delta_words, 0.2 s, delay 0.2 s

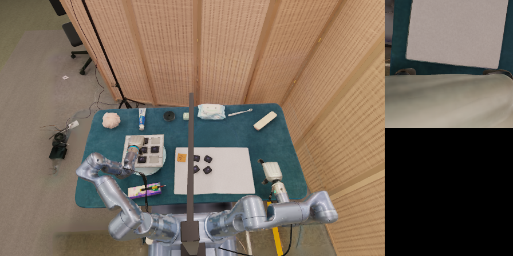R 370 1145 429, -39 90 22, -12 -29 95, 103, tips -24 69 138, -34 157 144, -32 80 87, -47 77 77, -62 78 66. L -315 1168 591, 17 99 2, 3 -2 100, 48, tips 1 87 125, 17 130 143, 24 77 98, 36 78 78, 52 78 69. Camera 1287, -1 85 53, 100 1 0

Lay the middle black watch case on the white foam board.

R open 1i500500500 L down 10 open 5t500500500i500500500
